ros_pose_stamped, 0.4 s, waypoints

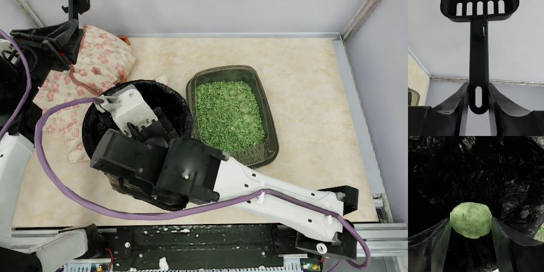R 219 101 278, 70 29 -66, 48 -87 13, 48. L 447 271 370, 97 -26 -2, 3 4 100, 21. Camera 39 3 789, 35 -2 -94, -2 -100 1
right_pose: {position: {x: 0.2193, y: 0.1009, z: 0.2783}, orientation: {x: -0.874, y: -0.255, z: -0.411, w: 0.044}}
right_gripper: {position: 0.0481}
left_pose: {position: {x: 0.4473, y: 0.2707, z: 0.3704}, orientation: {x: 0.556, y: 0.449, z: 0.411, w: 0.566}}
left_gripper: {position: 0.0214}

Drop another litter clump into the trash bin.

right_pose: {position: {x: 0.2158, y: 0.1284, z: 0.3134}, orientation: {x: -0.857, y: -0.210, z: -0.461, w: 0.097}}
right_gripper: {position: 0.0669}
left_pose: {position: {x: 0.4474, y: 0.2708, z: 0.3707}, orientation: {x: 0.556, y: 0.450, z: 0.413, w: 0.564}}
left_gripper: {position: 0.0000}
